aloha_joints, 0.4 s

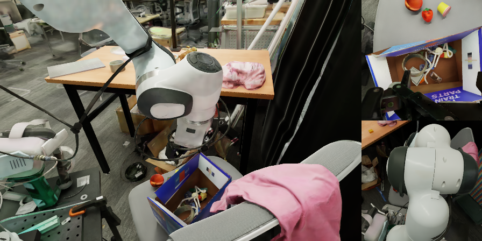R joints 0 17 13 -133 23 149 67, 494 157 -44, -6 27 -96, 97 24 1, 88. Camera 370 -303 424, 19 80 -57, 96 -28 -7
[0.006, 0.303, 0.225, -2.330, 0.410, 2.592, 1.176, 1.00]

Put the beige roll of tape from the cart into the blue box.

[-0.002, 0.294, 0.232, -2.334, 0.400, 2.576, 1.198, 1.00]
